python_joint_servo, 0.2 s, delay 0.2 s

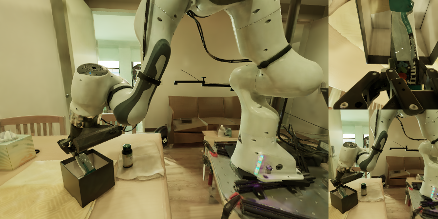R joints 33 32 -23 -118 -42 168 81, 661 116 145, 45 -22 -86, 42 91 -2, 35. Camera 271 508 415, 15 -96 -22, -99 -16 1
arm.servo_j([0.570, 0.552, -0.397, -2.064, -0.726, 2.935, 1.410])
arm.gripper.move(0.035)

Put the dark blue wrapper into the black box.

arm.servo_j([0.651, 0.612, -0.482, -2.071, -0.780, 3.006, 1.526])
arm.gripper.move(0.000)
